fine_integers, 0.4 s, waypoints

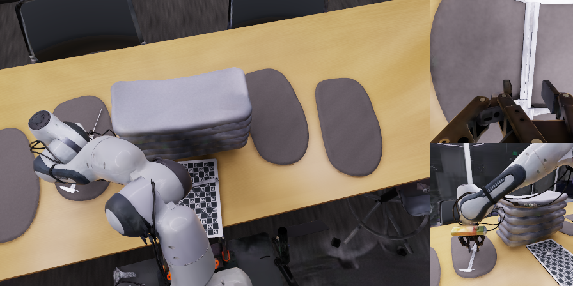R 515 454 51, -1 -1 -100, 26 97 -1, 41. Camera -5 -5 1299, 42 -5 -91, -7 -100 2
51460,45408,5108,-4078,-31068,121,4144

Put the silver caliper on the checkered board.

52772,45730,2745,-4248,-31148,52,4170
